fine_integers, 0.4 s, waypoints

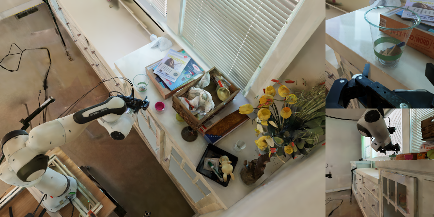R 665 -44 56, 82 41 -41, 46 -89 4, 87. Camera 239 -595 1245, 34 29 -89, 66 -75 0
66455,-4371,5624,-23808,-6105,-15620,8711

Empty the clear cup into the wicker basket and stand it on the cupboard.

65927,-3274,5814,-23681,-5551,-15641,8726
